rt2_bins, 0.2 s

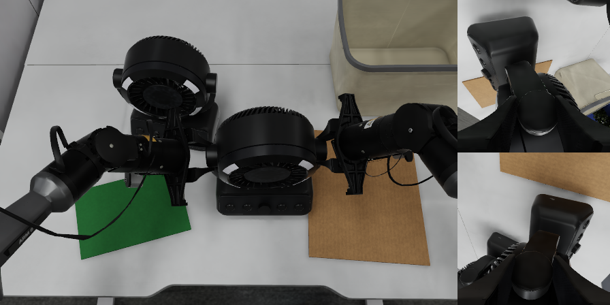R 333 -156 213, 29 38 -88, -94 -5 -33, 39. L 321 62 204, 34 -61 -72, 92 7 38, 38. Camera 0 3 854, 45 2 -89, 2 -100 -2

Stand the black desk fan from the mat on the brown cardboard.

0 131 105 128 127 128 123 205 135 106 128 127 128 123 203
